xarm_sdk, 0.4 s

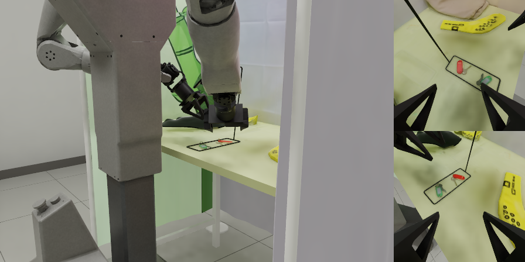R 243 -207 93, 52 54 -67, 74 -67 4, 88. L 319 -4 100, 38 -60 -70, -85 -53 0, 89. Camera -518 -1061 338, 59 78 -22, 80 -60 -1
right.set_servo_cartesian([242.6, -207.1, 93.0, 177.0, -48.0, 50.0])
right.set_gripper_position(834)
left.set_servo_cartesian([318.9, -4.0, 100.0, 180.0, -45.5, -57.8])
left.set_gripper_position(840)

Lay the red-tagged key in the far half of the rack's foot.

finish()
